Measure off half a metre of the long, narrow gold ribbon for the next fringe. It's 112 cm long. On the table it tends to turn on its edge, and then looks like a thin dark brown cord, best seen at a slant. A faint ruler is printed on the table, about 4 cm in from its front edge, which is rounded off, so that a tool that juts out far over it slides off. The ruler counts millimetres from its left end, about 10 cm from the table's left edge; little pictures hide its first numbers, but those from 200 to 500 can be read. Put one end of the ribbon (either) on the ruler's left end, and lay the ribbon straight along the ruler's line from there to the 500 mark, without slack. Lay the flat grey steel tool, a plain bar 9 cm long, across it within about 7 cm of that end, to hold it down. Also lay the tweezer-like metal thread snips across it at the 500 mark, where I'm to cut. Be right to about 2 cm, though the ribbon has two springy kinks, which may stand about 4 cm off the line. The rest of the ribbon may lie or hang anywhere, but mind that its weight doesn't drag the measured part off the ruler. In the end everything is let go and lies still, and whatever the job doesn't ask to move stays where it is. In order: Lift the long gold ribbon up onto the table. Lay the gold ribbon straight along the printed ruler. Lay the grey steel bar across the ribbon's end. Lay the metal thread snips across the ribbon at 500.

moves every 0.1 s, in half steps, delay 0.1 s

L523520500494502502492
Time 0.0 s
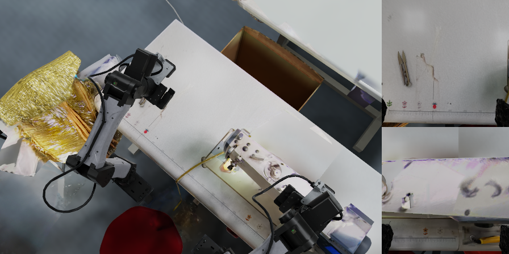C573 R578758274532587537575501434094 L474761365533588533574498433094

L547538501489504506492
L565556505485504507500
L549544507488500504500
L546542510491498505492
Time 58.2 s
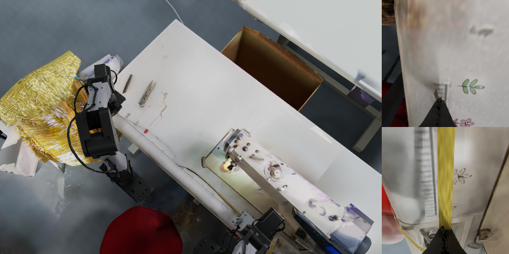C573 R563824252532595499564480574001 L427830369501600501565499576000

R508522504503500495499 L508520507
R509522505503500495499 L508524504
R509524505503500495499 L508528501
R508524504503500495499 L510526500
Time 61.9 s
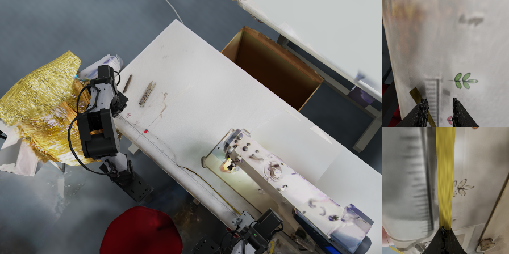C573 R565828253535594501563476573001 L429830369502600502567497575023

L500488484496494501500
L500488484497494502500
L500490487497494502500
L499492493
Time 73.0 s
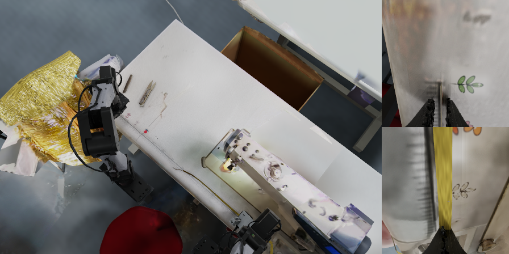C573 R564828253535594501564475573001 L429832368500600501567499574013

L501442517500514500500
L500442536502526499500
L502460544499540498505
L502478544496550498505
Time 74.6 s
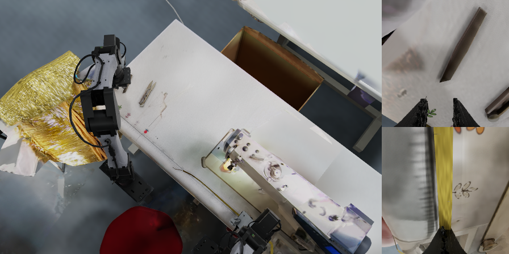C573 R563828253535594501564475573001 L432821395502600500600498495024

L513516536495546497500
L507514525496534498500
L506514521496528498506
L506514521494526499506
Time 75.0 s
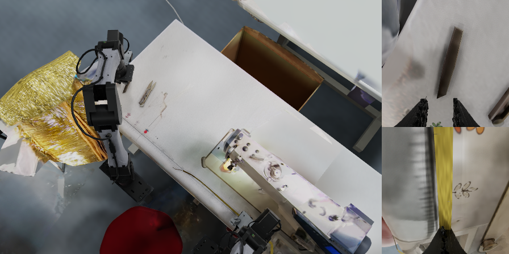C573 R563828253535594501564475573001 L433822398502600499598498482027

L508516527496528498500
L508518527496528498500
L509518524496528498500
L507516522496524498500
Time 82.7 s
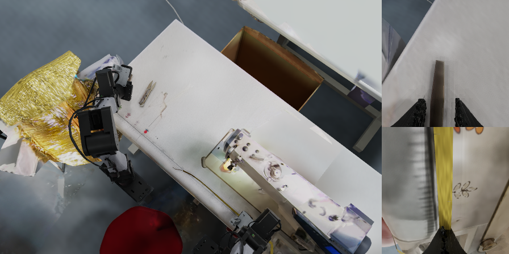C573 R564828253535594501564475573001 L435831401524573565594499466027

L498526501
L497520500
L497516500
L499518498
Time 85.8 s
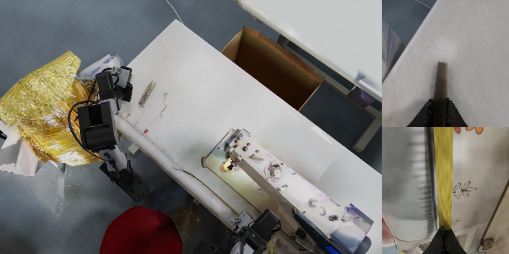C573 R564828253535594501564475573001 L435833402524569568594500466012

L500460487
L501448482
L504436479
L504440492508502501490
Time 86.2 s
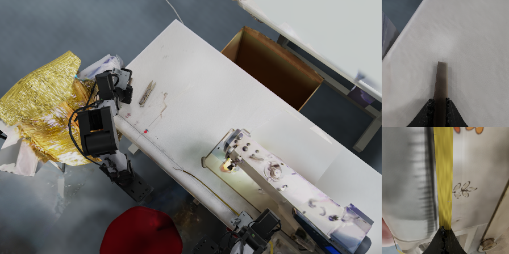C573 R564828253535594501564475573001 L436832396525575562594496467012

L500442510514502502490
L498446527520502502490
L496444534522502503490
L496444534522502503490
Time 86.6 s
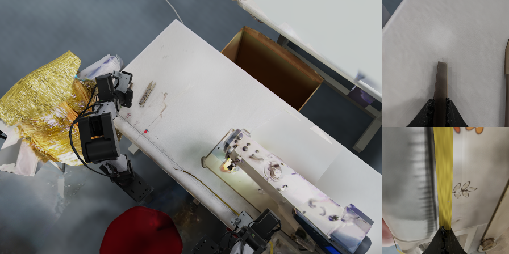C573 R564828253535594501564475573001 L436832393525577559594495467012

L496442534522502503490
L496446534522502503490
L496454531520502502490
L497466528514502502490
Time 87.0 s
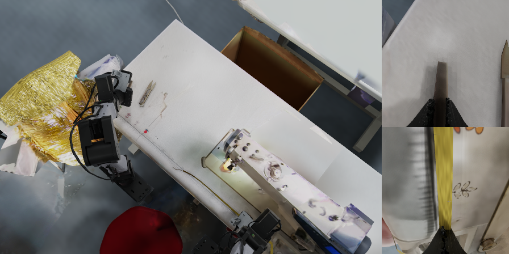C573 R564828253535594501564475573001 L436828394525574562594497467012

L498472527511502501490
L499476524511502501490
L500484516508502501490
L501494507
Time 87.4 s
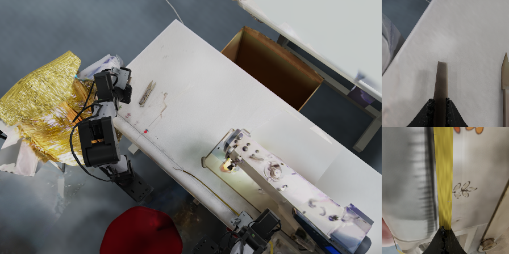C573 R564828253535594501564475573001 L436825397524571566594499467012

hold
hold
hold
hold
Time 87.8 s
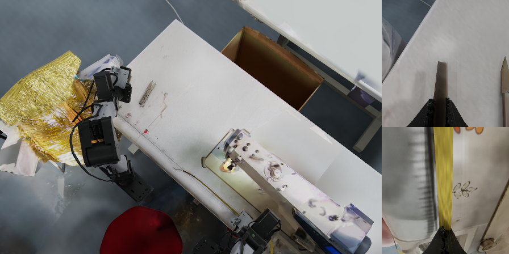C573 R564828253535594501564475573001 L436825397525571566594499466012

L501502469500510500490
L500504439500520500490
L502508425498524501490
L510528400492530499490
L520542393485532497490
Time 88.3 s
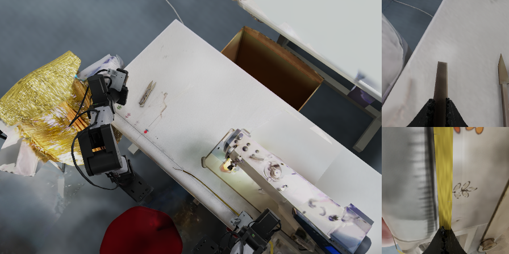C573 R564828253535594501564475573001 L433820393528566569591504459012

L521546389482532496490
L524540412483526495490
L528538419484524492490
L529540424484522492490
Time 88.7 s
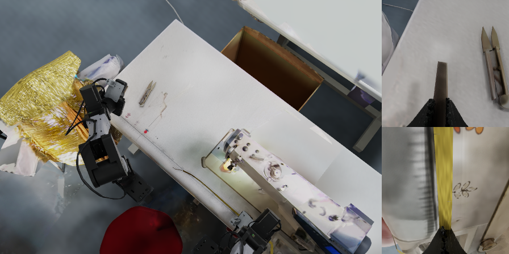C573 R564828253535594501564475573001 L432821383535567565585506448012

L526540423481518492490
L527538428483518491490
L526536433483516491490
L526536436483514491490
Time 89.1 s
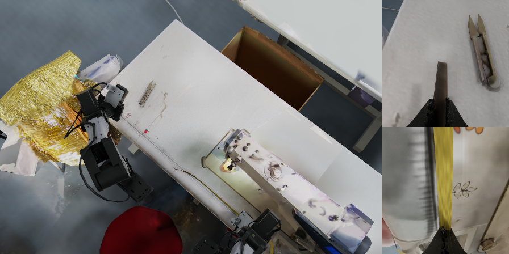C573 R564828253535594501564475573001 L432822379538568563582507443012

L529536436481512489490
L527534438481512489490
L527536438483510488490
L528534445483508488490
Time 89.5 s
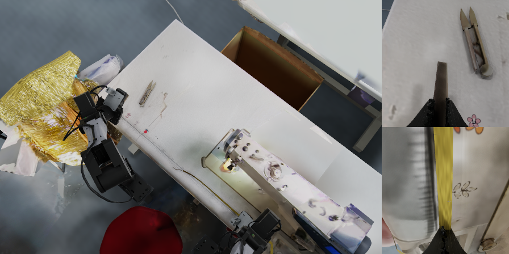C573 R564828253535594501564475573001 L432822376540568561580507440012

L529532449483506488490
L529530456483506488490
L528530458483504488490
L526530459483502488490
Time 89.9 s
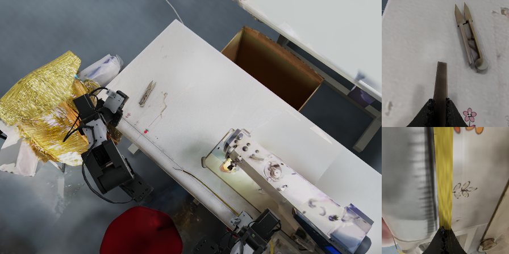C573 R564828253535594501564475573001 L432823375541568560578508438012

L525530460482502486490
L521526465484502490490
L515516478488500492490
L510512487493500495490
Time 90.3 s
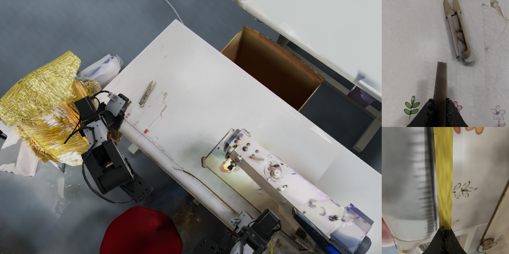C573 R564828253535594501564475573001 L435826371544570556578501437012

L505506493
hold
hold
hold
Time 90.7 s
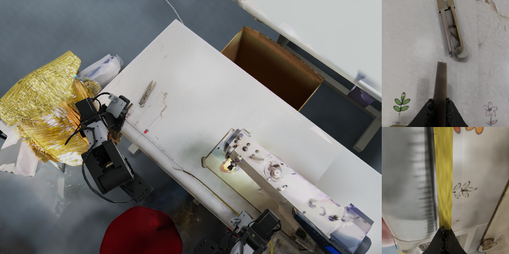C573 R564828253535594501564475573001 L435826370545571555578499437012

hold
L498510501
L497518502
L497524502
L493522508
L490516510
L490514513505500503490
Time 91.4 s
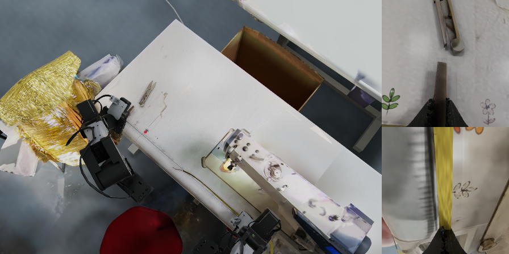C573 R564828253535594501564475573001 L436830368546571553578496437012

L492514512505500503490
L493516511505500503490
L492512509505500503490
L492506509505500503490
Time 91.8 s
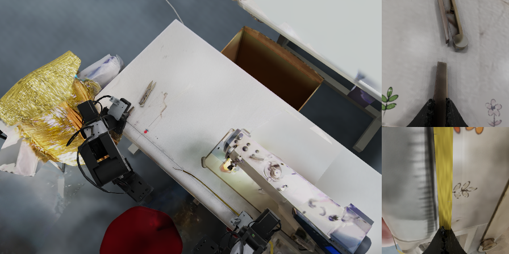C573 R564828253535594501564475573001 L436833368546571553578495438012

L492502512507500505490
L492500512507500505490
L492502509505500503490
L492502509505500503490
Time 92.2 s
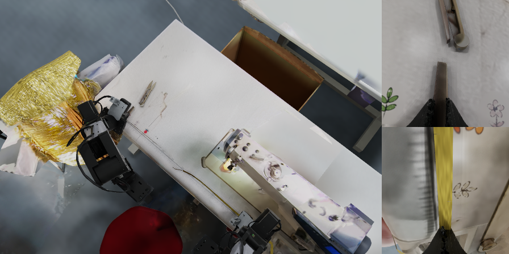C573 R564828253535594501564475573001 L436832369546571554578497438012

L495502507
L495500504
L495500504
L497500502
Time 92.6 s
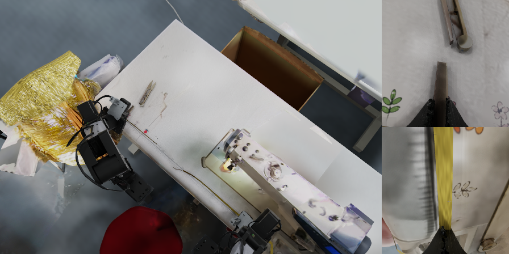C573 R564828253535594501564475573001 L435833370546570555578498437012

hold
hold
hold
hold
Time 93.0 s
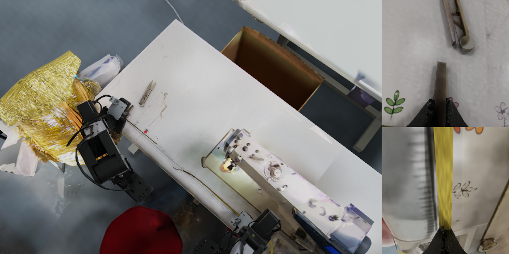C573 R564828253535594501564475573001 L435832370545570555578499437012

hold
L499502498498500501514
L499502498498500501513
L499502498498500501510
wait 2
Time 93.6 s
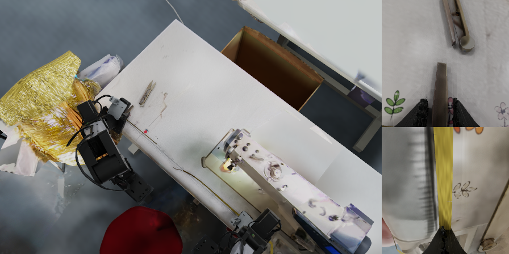C573 R564828253535594501564475573001 L435833370545570555578499437024

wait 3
L502482499
L503462500
L516452518499494498500
L530448538500490500500
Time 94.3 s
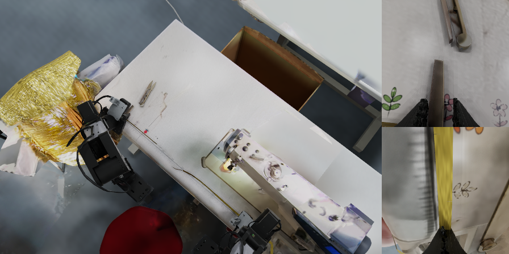C573 R564828253535594501564475573001 L436830370545571555578499437024

L546460555498484501509
L547470562497478500509
L533470571501472502505
L510468564507472502500
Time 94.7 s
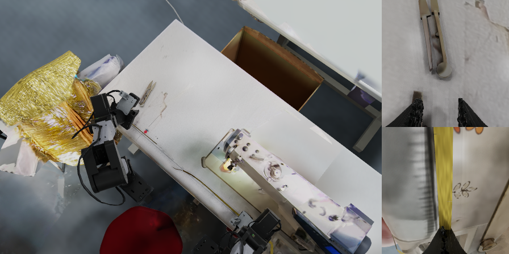C573 R564828253535594501564475573001 L446829374543574552580496440032

L505468565508474501507
L507470561510478500507
L513470558510482500500
L512468557511484501500
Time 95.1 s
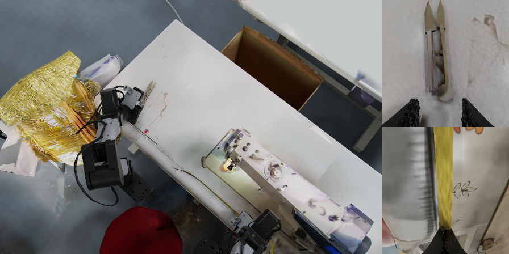C573 R564828253535594501564475573001 L448829377539576553583496445038

L509466554513484500500
L508466552513486500500
L509468549512486498500
L510468548512488498500
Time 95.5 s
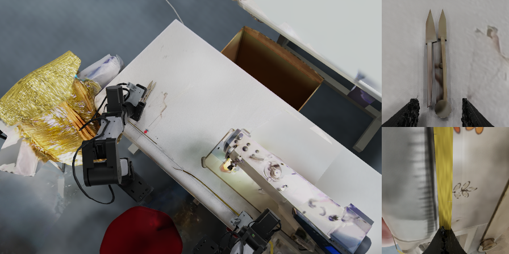C573 R564828253535594501564475573001 L450829380536576554586497449038

L511466550513490500500
L508466545513492500500
L504466540514492499500
L501468537514492499500
